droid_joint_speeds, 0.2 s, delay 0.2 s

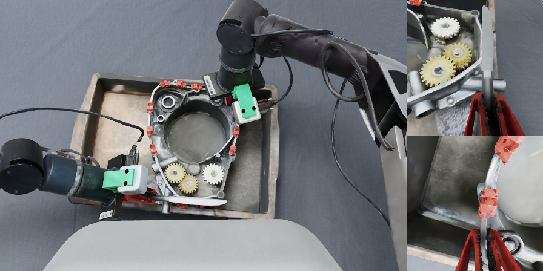R joints 29 169 -108 -6 -88 -133, 502 -87 92, -12 -1 -99, -28 96 3, 4. L joints -12 132 -56 2 35 32, 303 72 110, -10 -78 -61, -99 9 5, 12. Camera 147 7 885, 33 -5 -94, -3 -100 4

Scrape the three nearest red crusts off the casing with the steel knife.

[0.00, 0.00, 0.00, 0.00, 0.00, 0.00, 1.00, -0.16, -0.04, 0.13, -0.03, 0.03, -0.14, 1.00]
